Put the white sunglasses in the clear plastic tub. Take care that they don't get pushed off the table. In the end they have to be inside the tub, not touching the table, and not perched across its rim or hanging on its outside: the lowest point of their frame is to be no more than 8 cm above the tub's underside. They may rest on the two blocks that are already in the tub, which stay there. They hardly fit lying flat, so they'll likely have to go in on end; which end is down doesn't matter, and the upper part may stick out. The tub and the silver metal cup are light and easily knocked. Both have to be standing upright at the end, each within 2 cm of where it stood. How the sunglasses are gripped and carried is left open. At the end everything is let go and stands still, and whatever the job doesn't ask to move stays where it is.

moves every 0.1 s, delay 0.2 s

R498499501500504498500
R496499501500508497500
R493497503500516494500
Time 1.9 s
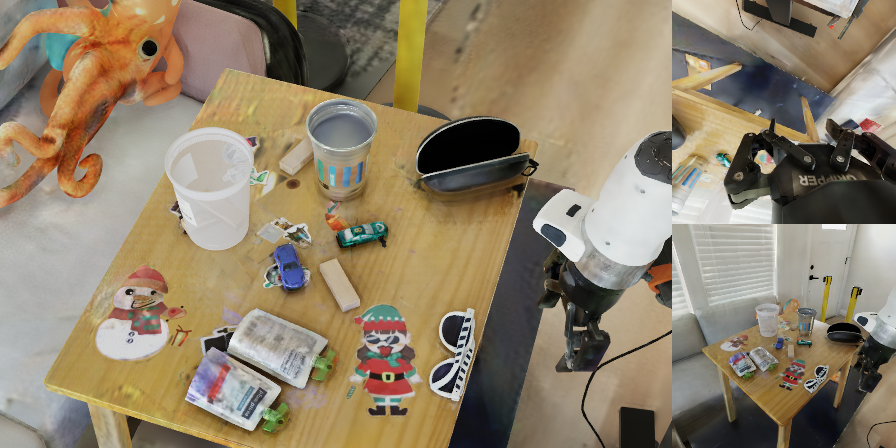C551 R567790434481598502511504401088e692695458

R489495504500521492500
R486493505500525490500
R483493504499526489500
R482493504498527488500
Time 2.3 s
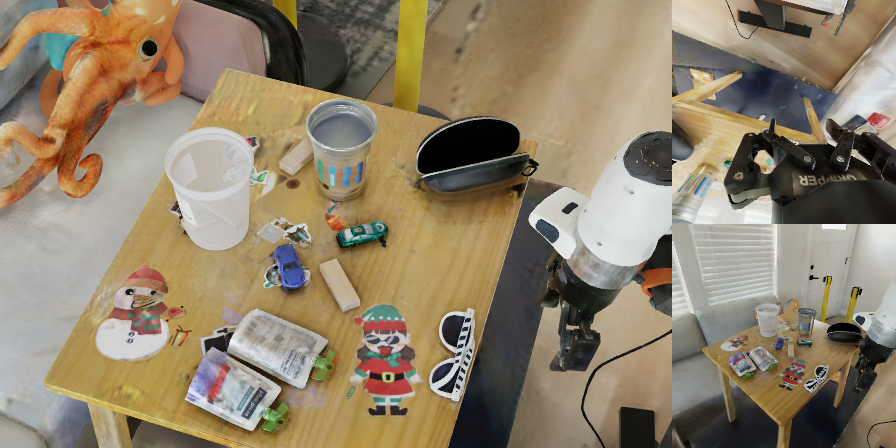C551 R566790434485599503497503400088e690694457

R482493503498527488500
R482493502497527488500
R482494501496527488500
R483494500495527488500
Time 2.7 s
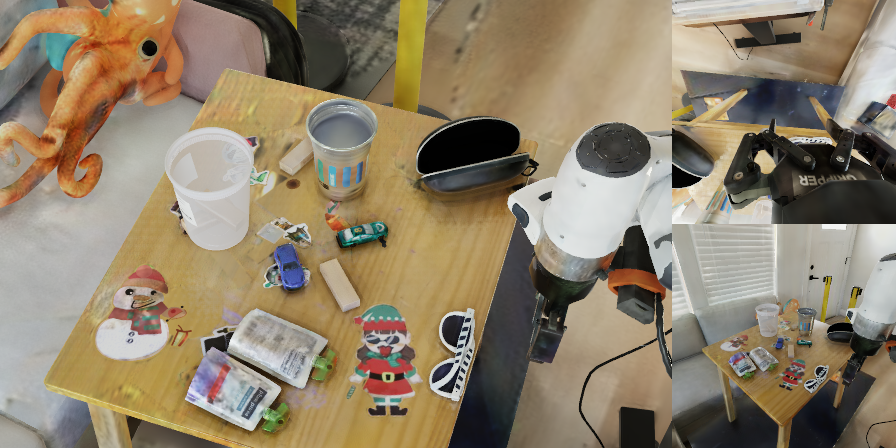C551 R563789437495600504472502404088e681691454

R483494500494527489500
R483494500493527489500
R483493500492527490500
R483493500492527490500
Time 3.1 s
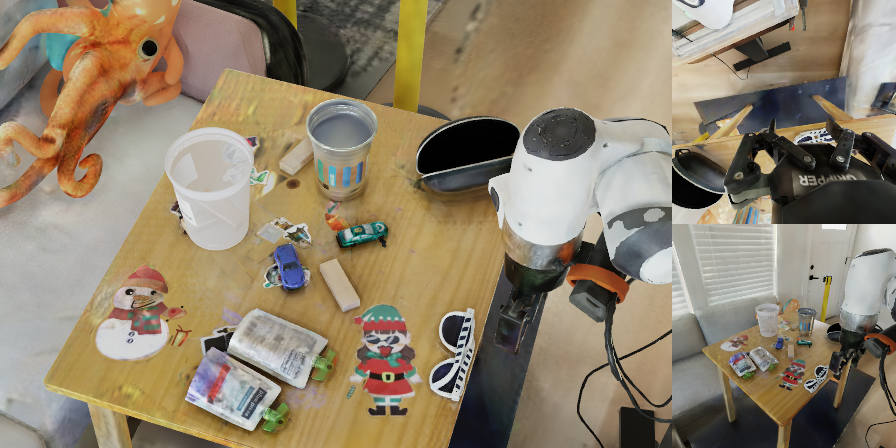C551 R558789438505600499446502416088e670689454

R483493500492527491500
R483494500491527491500
R483494501491527492500
R484494501490527492500
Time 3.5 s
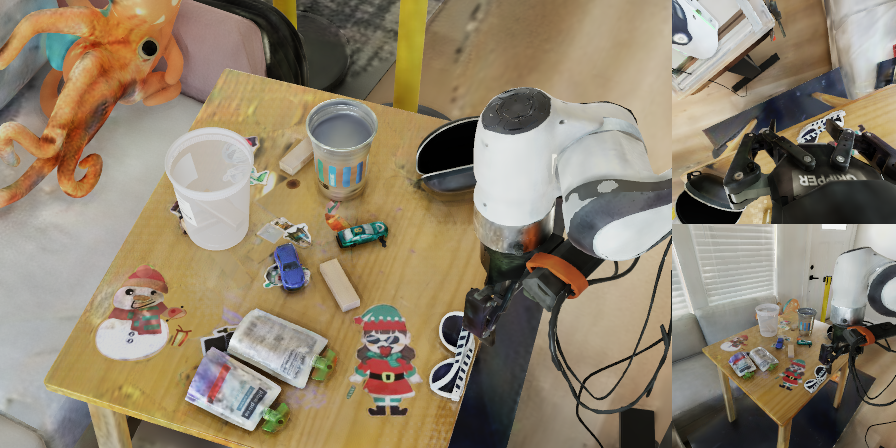C551 R554788439510599491428501430088e663689454

R484494502490527492500
R485494501489527493500
R485495501489527494500
R485495501489527495500
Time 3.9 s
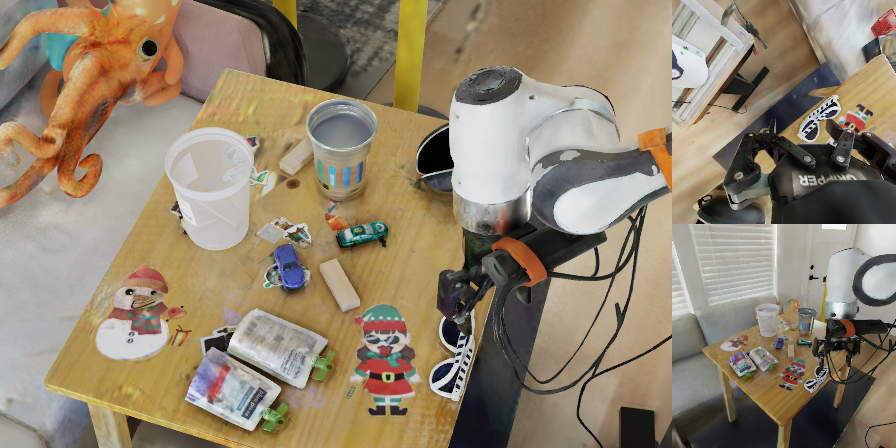C551 R549788440511597478411500455088e658688456

R484496501489527496500
R483497501489527497500
R482499502490527498500
R486500502493520499500
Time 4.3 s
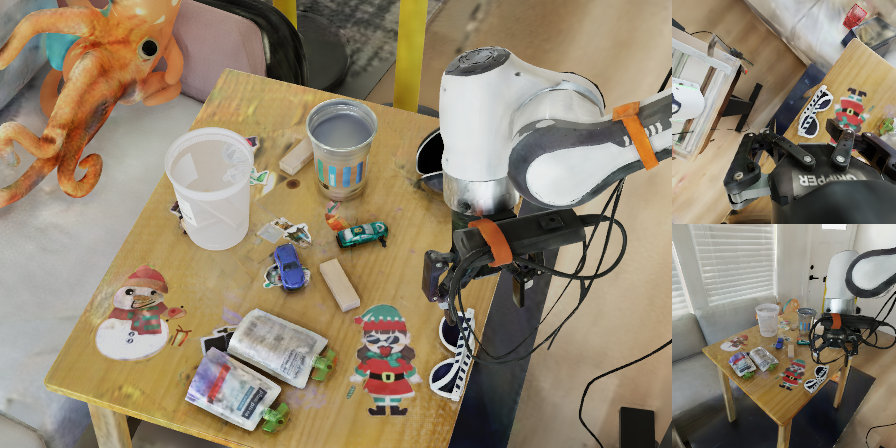C551 R546788441509594467403500476088e655688457

R489502502493519500500
R490502501493520500500
R491502501494519500500
R492502503493520501500
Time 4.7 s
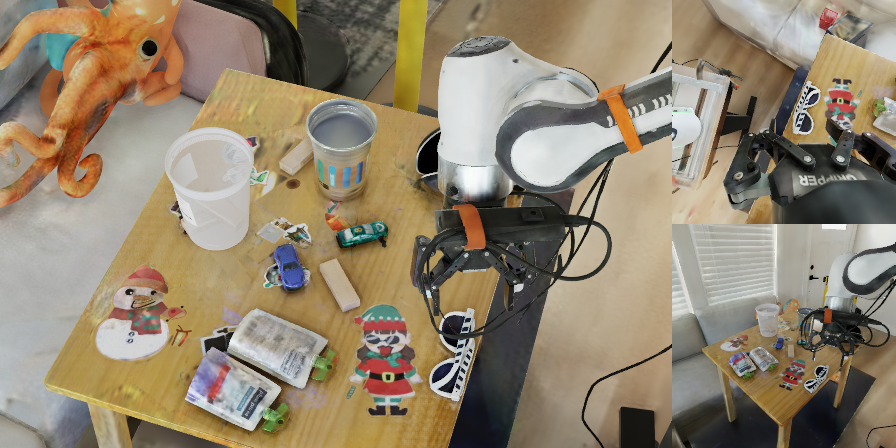C551 R542788441502591459400500495088e654688458

R492502503493522501500
R494501504494519502500
R498499504496514501500
R501497503498509501500
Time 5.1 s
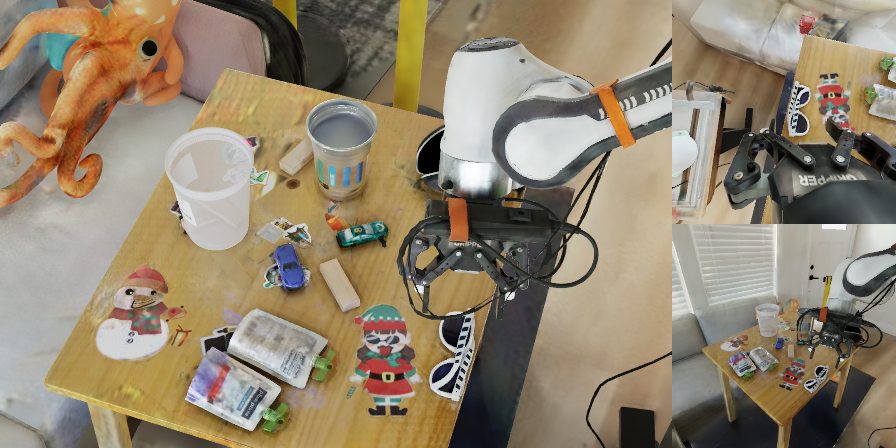C551 R539790442494588453401501513088e655688458

R501495502499506501500
R501494501500504501500
R501494501500504501500
R502495501500503501500
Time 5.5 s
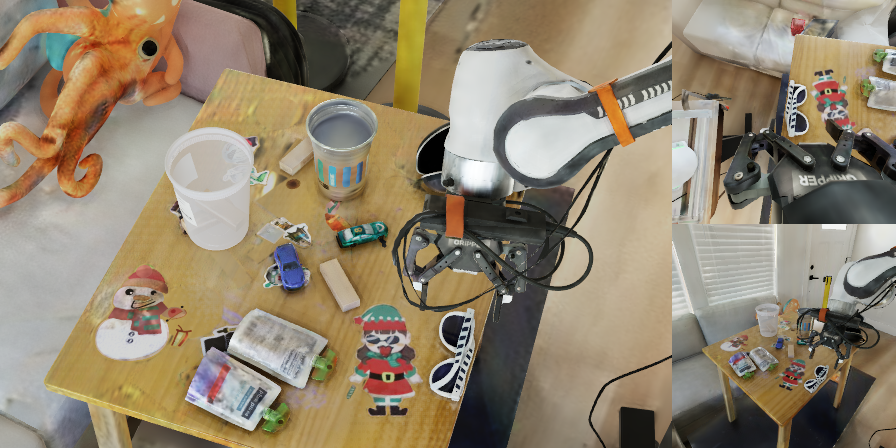C551 R539791442491587451402501520088e656688458

R502497501
hold
hold
hold
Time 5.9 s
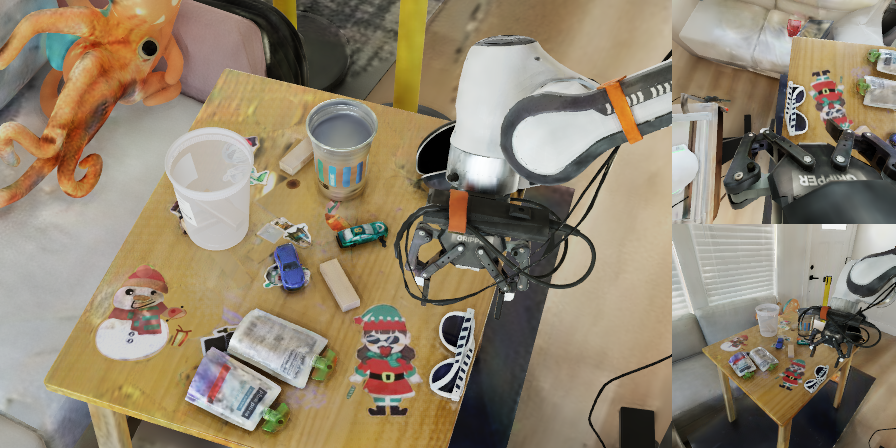C551 R539789442489587452403500523088e657688458

R499502499
R498501499
R498501499
R498501499
hold
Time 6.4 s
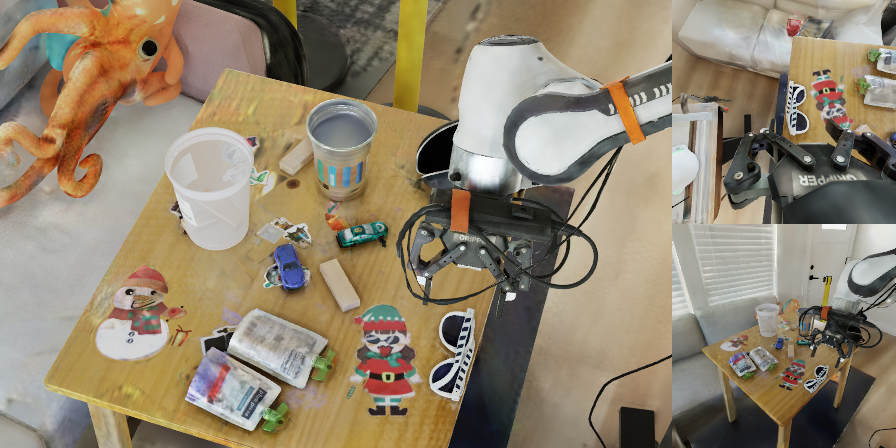C551 R539789442489587452403500523088e658688457

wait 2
R497509499
R497517498
R497522497499501500500
R498521497
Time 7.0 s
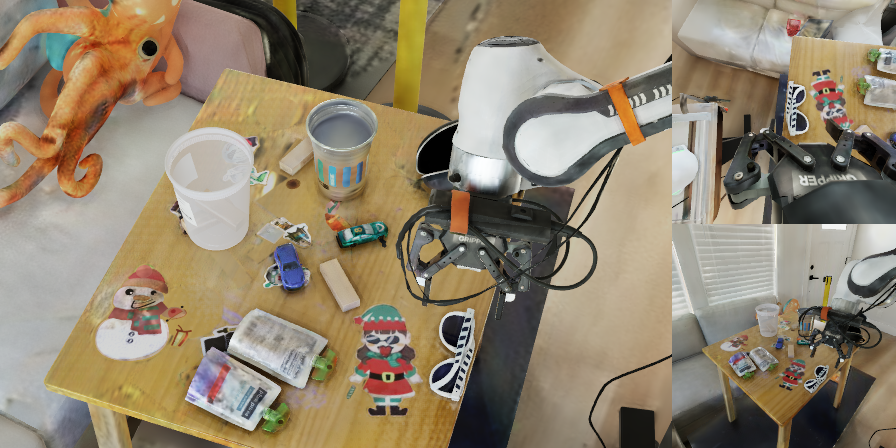C551 R539790442488587452403500523088e657688457

R499519498
R499515498
R500512499
R500511498
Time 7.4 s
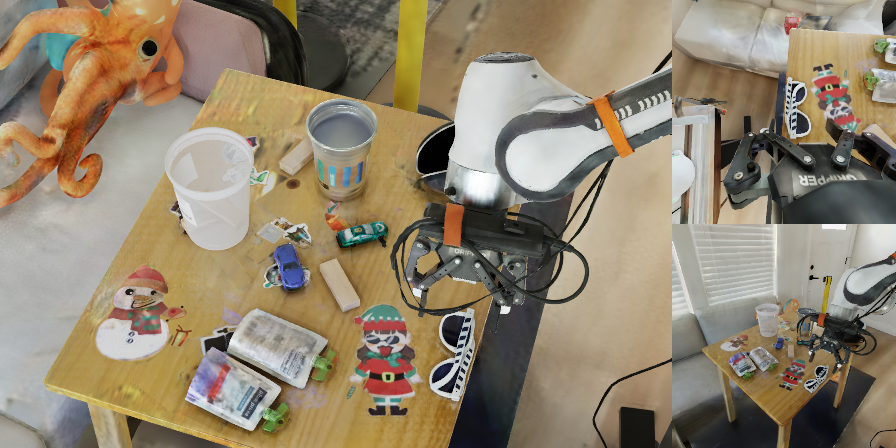C551 R538796442488587452403501526088e654688458

R500511498
R500512498
R500510498
R500507498
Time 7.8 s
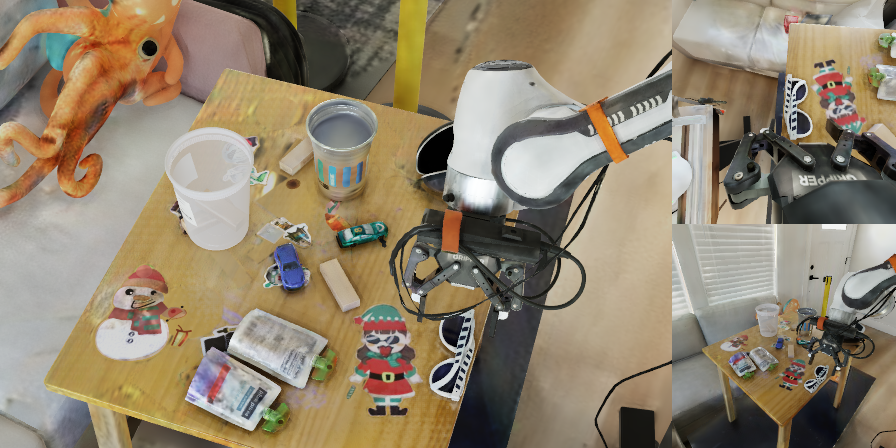C551 R538799442488587452404501526088e653688459

R500504498
R501502498
R501502498
R501502498
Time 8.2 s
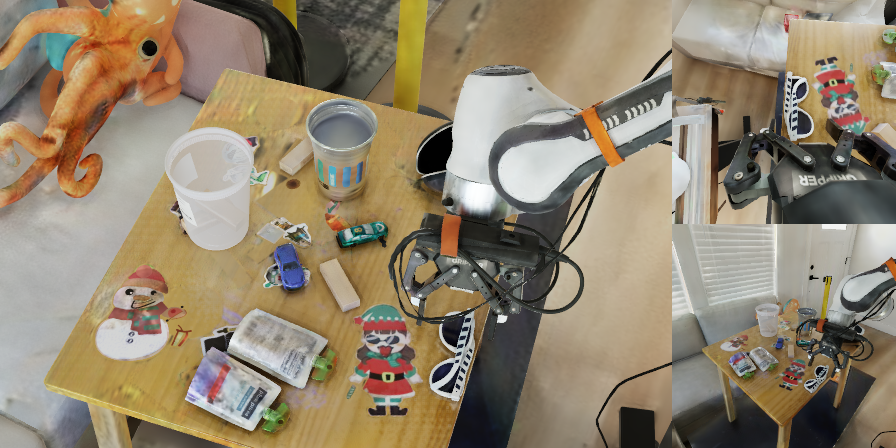C551 R538800442488587452403501526088e652689459

R501501498
hold
hold
hold
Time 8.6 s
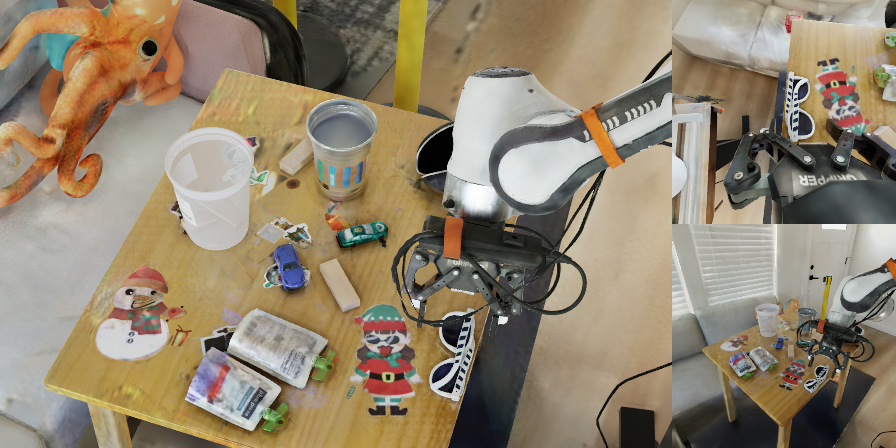C551 R538801441488587451403500524088e652689459

hold
hold
hold
hold
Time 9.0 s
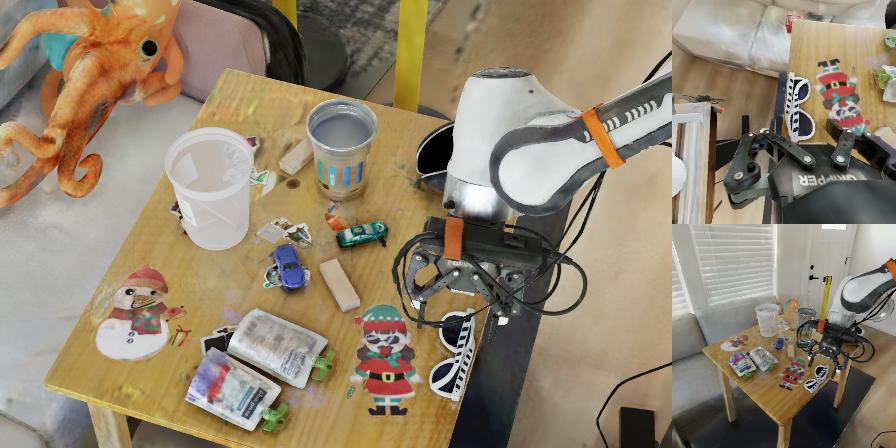C551 R538801441488587451403500524088e652689459

hold
hold
R500500500500500500478
R500499500500500500478
R500499500500500500460
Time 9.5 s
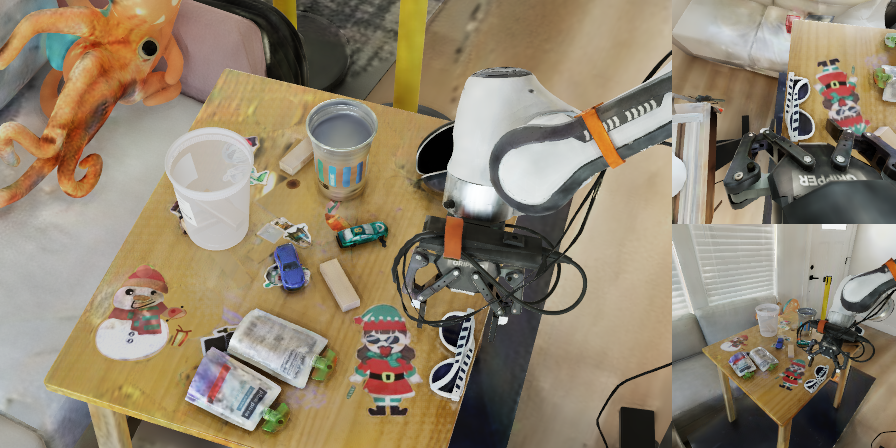C551 R538801441488587451403500524086e652689459

R500499500500500500460
R500499500500500500460
R500499500500500500460
R501499500500500499460
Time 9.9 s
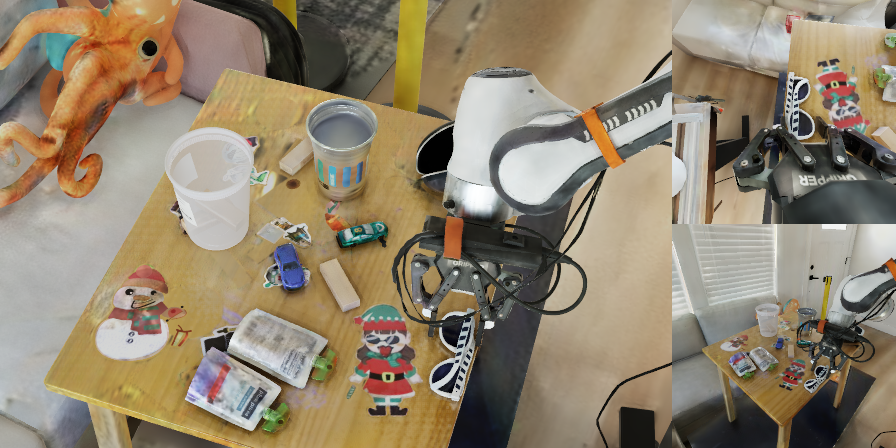C551 R538800441488586451403500524052e652689459

R501499500500500499460
R501499500500500499460
R501499500500500499460
hold
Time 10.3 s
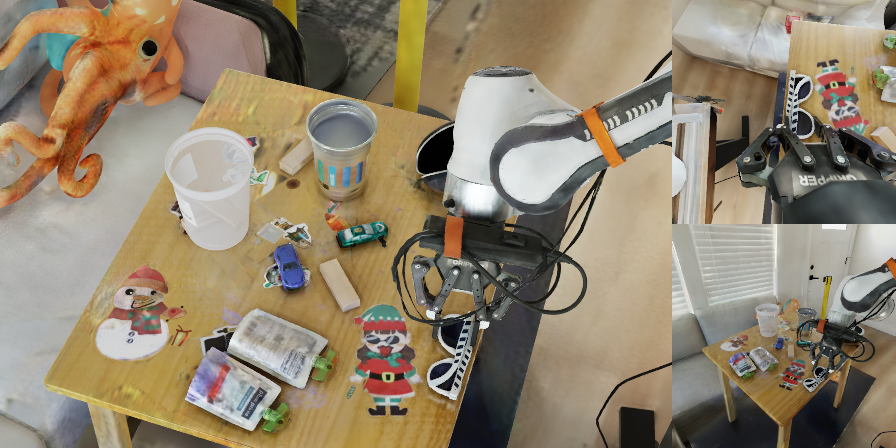C551 R538800441488586451403500524045e652689459

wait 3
R500487501502499499490
R499475501503498499490
R493456505510493498490
R488440509515489497490
R480431515519486497490
R473429517521485498490
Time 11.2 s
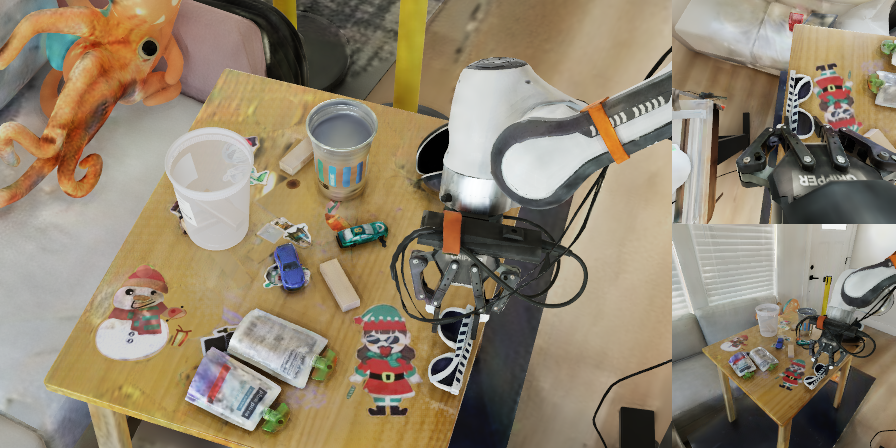C551 R537792442492590457402500518045e653688459

R465434521522485498490
R458440524522485498490
R449447527521484498490
R442452529520484499490
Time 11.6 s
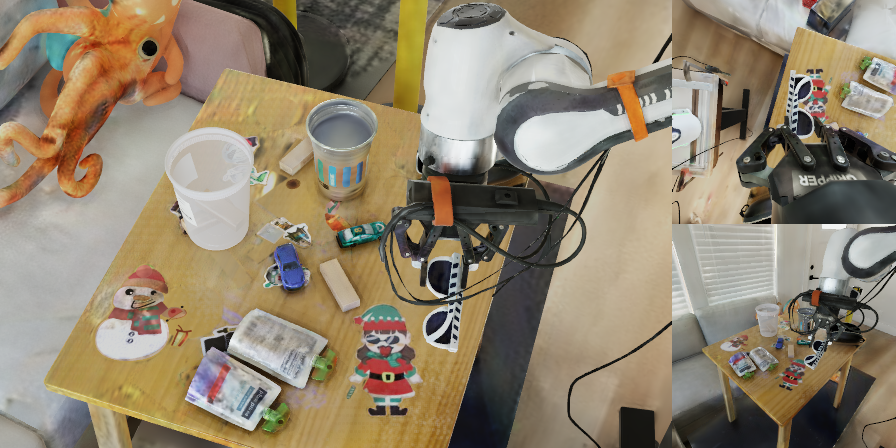C551 R532774447497597474400498503045e652689458

R436456531520484500490
R433458532520484500490
R437465528517484501490
R441471524515485501490
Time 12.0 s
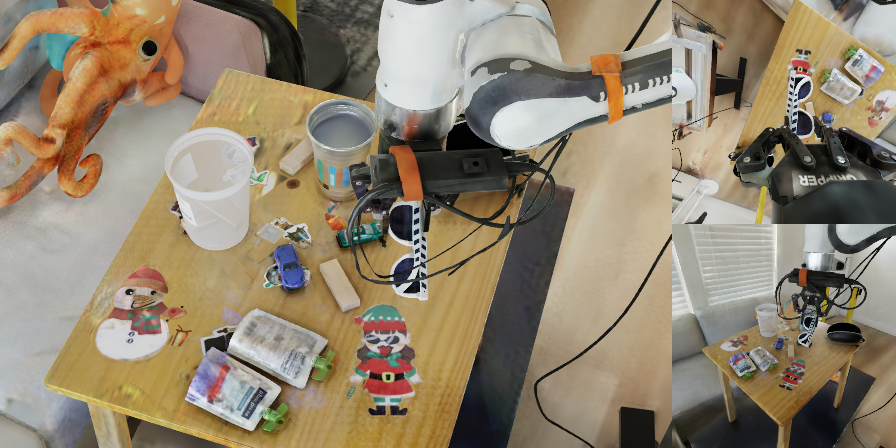C551 R517757458498600500401498486045e639691461

R446475521513486501490
R461483514509489501490
R461484513509489501490
R460484516510488502490
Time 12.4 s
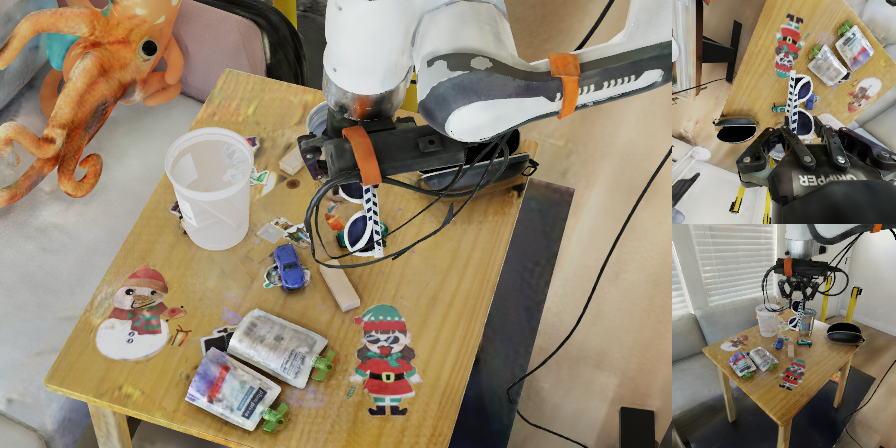C551 R503750466495599514403499475045e626696464

R457481519512487503490
R453483520512486504490
R451485521513486504490
R453487521512486504490
